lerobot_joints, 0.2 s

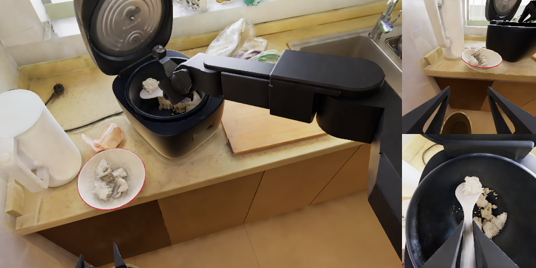R joints -82 10 99 -55 -97 -12 41, 649 12 177, 43 35 -83, 54 -84 -8, 15. L joints -28 1 10 119 4 -5 -15, 307 253 89, 97 7 -24, 7 -100 0, 70. Camera 113 71 773, 54 -15 -83, -27 -96 0
{"right_j1.pos": -81.6, "right_j2.pos": 9.7, "right_j3.pos": 99.4, "right_j4.pos": -54.8, "right_j5.pos": -97.0, "right_j6.pos": -11.7, "right_j7.pos": 41.3, "right_grip.pos": 15, "left_j1.pos": -28.4, "left_j2.pos": 0.7, "left_j3.pos": 10.0, "left_j4.pos": 118.9, "left_j5.pos": 4.0, "left_j6.pos": -5.0, "left_j7.pos": -14.9, "left_grip.pos": 70}

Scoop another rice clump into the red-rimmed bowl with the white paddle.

{"right_j1.pos": -80.7, "right_j2.pos": 9.9, "right_j3.pos": 98.4, "right_j4.pos": -56.1, "right_j5.pos": -95.5, "right_j6.pos": -11.9, "right_j7.pos": 41.7, "right_grip.pos": 0, "left_j1.pos": -28.4, "left_j2.pos": 0.7, "left_j3.pos": 10.0, "left_j4.pos": 118.9, "left_j5.pos": 4.0, "left_j6.pos": -5.0, "left_j7.pos": -14.9, "left_grip.pos": 70}
